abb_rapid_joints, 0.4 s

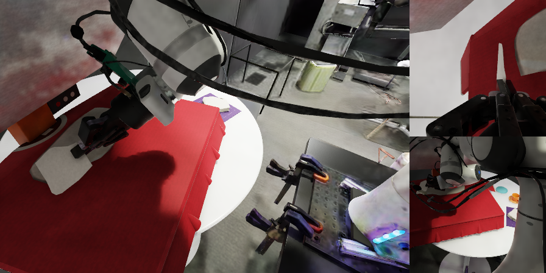R joints 5 25 18 -113 103 155 109, 652 310 201, 46 70 -55, 16 -67 -73, 2. Camera 327 446 526, 29 -67 -69, -87 -48 10
MoveAbsJ [4.6,24.9,18.0,-113.4,102.8,154.6,108.8], vmax, fine, tool0;
g_MoveTo 1.5;

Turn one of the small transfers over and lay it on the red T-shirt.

MoveAbsJ [12.7,38.6,21.3,-94.8,105.7,170.2,141.8], vmax, fine, tool0;
g_MoveTo 0.0;
